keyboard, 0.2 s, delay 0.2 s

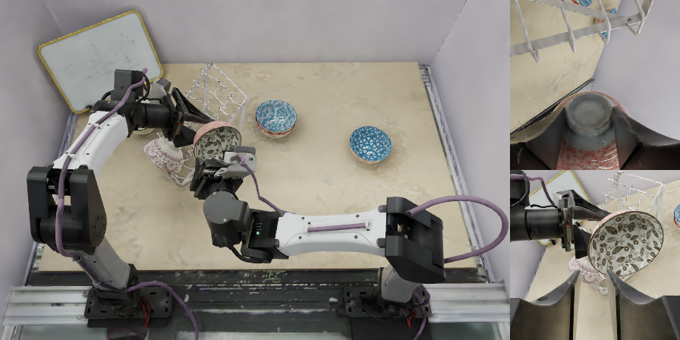R -95 692 404, -20 4 98, 89 41 16, 27. L -115 755 532, 82 49 30, 39 -86 33, 49. Camera 963, 1 87 48, 100 -1 0

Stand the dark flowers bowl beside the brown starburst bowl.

R> d21 r1 w15 k2 q4 l2 z7 L> a10 r4 w1 i7 e3 j3 x42
